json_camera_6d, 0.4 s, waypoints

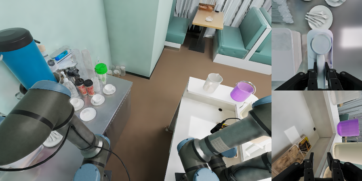R 633 261 945, 55 -14 83, 46 -77 -44, 36. L -738 319 811, -3 67 74, 93 29 -22, 20. Camera 1114, 2 -67 -75
{"right": {"position": [0.633, 0.261, 0.945], "rotation": [-0.699, -0.620, 0.357, 0.463, -0.772, -0.435], "gripper": 0.036}, "left": {"position": [-0.738, 0.319, 0.811], "rotation": [0.359, -0.688, 0.630, 0.933, 0.286, -0.220], "gripper": 0.020}}

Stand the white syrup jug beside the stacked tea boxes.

{"right": {"position": [0.633, 0.261, 0.945], "rotation": [-0.699, -0.621, 0.355, 0.465, -0.772, -0.434], "gripper": 0.036}, "left": {"position": [-0.781, 0.354, 0.833], "rotation": [0.371, -0.686, 0.625, 0.928, 0.300, -0.221], "gripper": 0.001}}
